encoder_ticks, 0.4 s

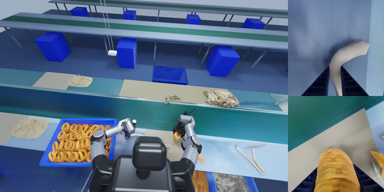R joints -59 -44 36 -36 -68 86 -61, 411 -366 38, -11 7 -99, -53 -85 0, 61. L joints -61 41 -64 -85 59 83 -53, 390 159 29, 4 15 -99, 100 -9 3, 22. Camera -76 11 1264, 64 -1 -77, 3 -100 3
1377,1547,2457,1634,1273,3032,1352,61,1353,2511,1317,1083,2725,2997,1442,22

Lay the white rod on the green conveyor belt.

1349,1514,2403,1627,1216,3130,1515,21,1385,2578,1369,996,2745,2944,1426,0
